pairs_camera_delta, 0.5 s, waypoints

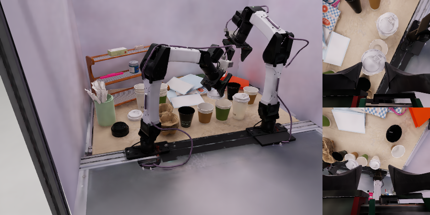R 410 -268 1228, -19 68 71, 92 -12 37, 85. L 283 -86 1148, 54 45 71, 59 39 -70, 73. Camera 675, -1 -87 -49

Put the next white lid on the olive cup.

R: position x=+2 y=-3 z=-2 rotation rx=+0.4 ry=+0.4 rz=-0.9 grip=+1 | L: position x=+0 y=+5 z=-4 rotation rx=-0.6 ry=+1.2 rz=+1.4 grip=-2
